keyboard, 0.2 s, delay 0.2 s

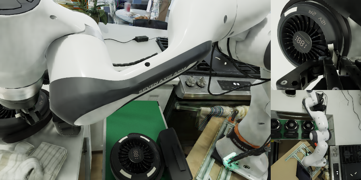R -253 342 267, -36 89 28, 72 46 -53, 11. Camera 486, 10 63 77, 99 -15 0

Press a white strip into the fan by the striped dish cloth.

> f2 w1 x11
